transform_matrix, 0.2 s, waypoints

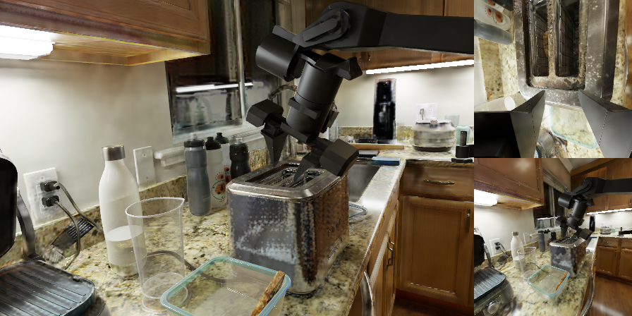R 438 -76 230, 45 -25 -86, -88 4 -48, 43. Camera 221 410 355, 54 -82 -19, -84 -54 -6
matrix: -0.154 -0.879 0.451 0.438 -0.968 0.043 -0.248 -0.076 0.198 -0.475 -0.857 0.230; gripper: 0.043

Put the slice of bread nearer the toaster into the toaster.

matrix: -0.112 -0.895 0.432 0.420 -0.976 0.019 -0.215 -0.018 0.184 -0.446 -0.876 0.232
